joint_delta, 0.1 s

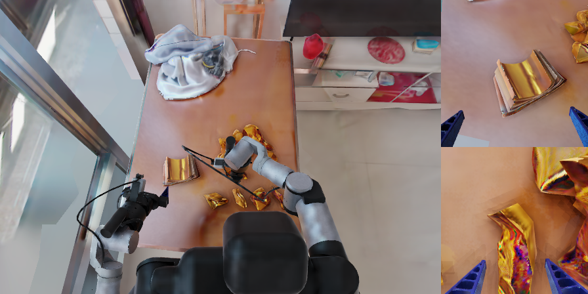R joints -78 -13 73 -44 -73 70 -120, 443 -19 23, 4 9 -100, 98 -19 2, 59. L joints 24 36 26 -142 57 59 96, 342 312 217, 78 -23 -58, -27 -96 3, 103. Camera 47 46 1258, 39 1 -92, -2 -100 -2

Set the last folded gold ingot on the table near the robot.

R504512502520501492492499
